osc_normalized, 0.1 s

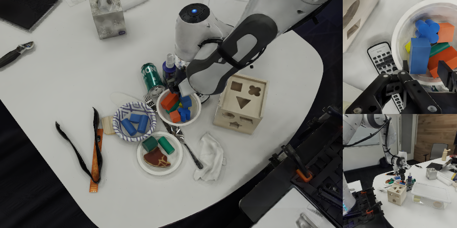R 565 148 107, -1 1 -100, 34 94 1, 47. Camera 219 508 918, 34 -30 -89, -65 -76 0

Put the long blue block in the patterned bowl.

[-0.002, 0.001, -0.021, 0.000, 0.000, 0.000, -0.07]
